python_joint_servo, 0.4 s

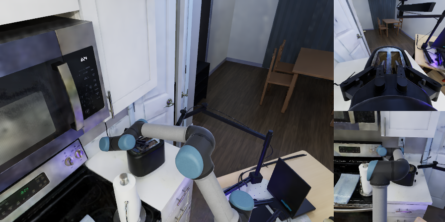R joints -230 -59 74 -76 -144 124, 512 349 197, 31 -80 -51, -93 -36 0, 30. Camera -483 565 1121, 78 -28 -56, -34 -94 0
arm.servo_j([-4.006, -1.029, 1.293, -1.333, -2.518, 2.167])
arm.gripper.move(0.030)

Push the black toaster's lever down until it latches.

arm.servo_j([-4.008, -1.067, 1.286, -1.329, -2.517, 2.132])
arm.gripper.move(0.031)
